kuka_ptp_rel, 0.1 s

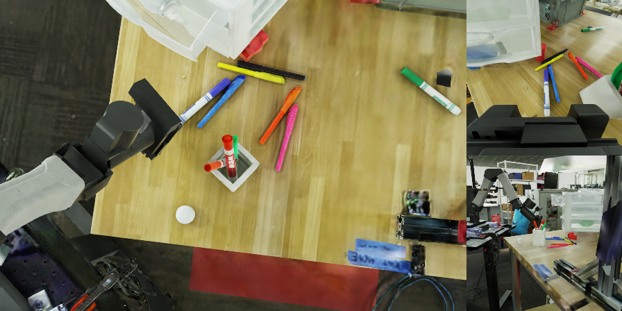R joints 4 122 58 23 5 5, 478 22 36, 76 -4 -65, -5 -100 0, 32. Camera 459 -174 1023, 7 7 -100, 72 -69 0

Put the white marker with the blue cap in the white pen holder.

PTP_REL {A1 0.08, A2 1.22, A3 1.00, A4 0.31, A5 0.06, A6 0.05}
